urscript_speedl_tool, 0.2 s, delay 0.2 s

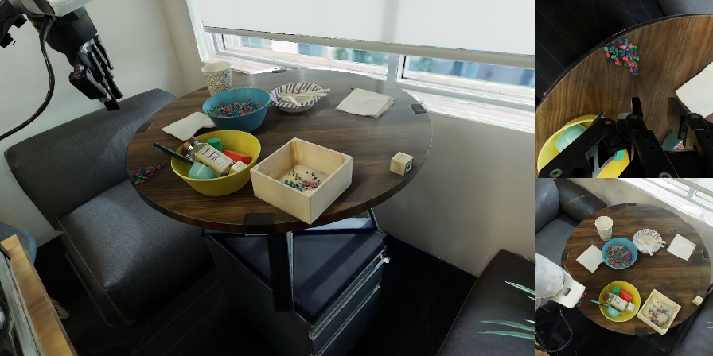R -309 197 541, 2 97 24, -15 -23 96, 31. Camera 386, -7 61 79, 99 12 0

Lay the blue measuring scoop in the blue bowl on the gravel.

speedl(in_tool([-0.079, -0.054, 0.052, -0.17, -0.18, 0.89]), a=5)
rq_move(167)
